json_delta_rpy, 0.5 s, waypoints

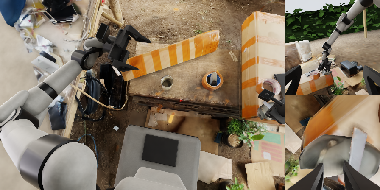R 357 -464 142, 0 -1 -100, 80 -60 1, 27. L 391 119 485, -28 -94 20, -95 25 -19, 89. Camera 162 28 919, 23 14 -96, 19 -98 -10

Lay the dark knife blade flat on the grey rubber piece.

{"right": {"position": {"x": -7.4, "y": 5.0, "z": 31.7}, "rotation": {"roll": 0.4, "pitch": 0.5, "yaw": -0.1}}, "left": {"position": {"x": -0.1, "y": 0.0, "z": -0.1}, "grip": 1.00}}
